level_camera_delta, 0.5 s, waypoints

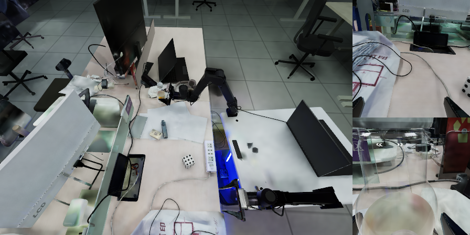R -110 855 787, -98 9 16, 16 0 99, 87. L 220 801 83, -99 12 -1, -1 -6 100, 88. Camera 945, 0 83 56, 100 0 0

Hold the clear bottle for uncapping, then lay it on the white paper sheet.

R500501500500500500444 L500500500500500500472
